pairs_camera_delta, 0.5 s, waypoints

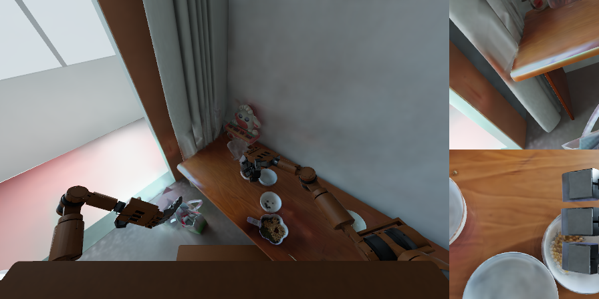R 151 161 864, 0 97 24, -20 24 -95, 52, tips -134 -49 134, -150 -108 130, -129 -137 127, -105 -163 118. L -397 261 804, -31 -49 81, 95 -23 23, 121, tips -131 38 143, -216 178 107, -191 209 105, -162 233 93. Base. Camera 880, 0 -68 -73

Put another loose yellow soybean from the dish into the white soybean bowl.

R: position x=-5 y=-14 z=+21 rotation rx=-0.7 ry=+1.2 rz=+2.6 grip=-1 thumb thumb_x=+0 thumb_y=+0 thumb_z=+0 index index_x=+0 index_y=+0 index_z=+0 middle middle_x=+0 middle_y=+0 middle_z=-1 ring ring_x=+0 ring_y=+0 ring_z=-1 | L: position x=+0 y=+0 z=+0 thumb thumb_x=+0 thumb_y=-1 thumb_z=+0 index index_x=+1 index_y=+0 index_z=+1 middle middle_x=+1 middle_y=-1 middle_z=+1 ring ring_x=+1 ring_y=-1 ring_z=+1 | base forward=+0 left=+0 turn_left=+0.0
